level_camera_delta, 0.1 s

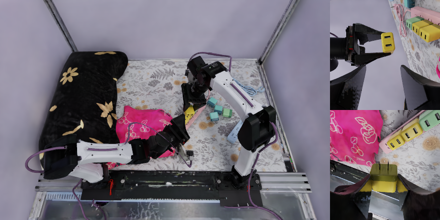R 93 772 467, -32 94 10, 94 30 18, 42. L 51 751 389, 71 28 65, -31 95 -6, 61. Camera 952, -2 86 51, 100 2 0

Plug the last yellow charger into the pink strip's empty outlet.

R501500500500500499458 L500503502500501500501
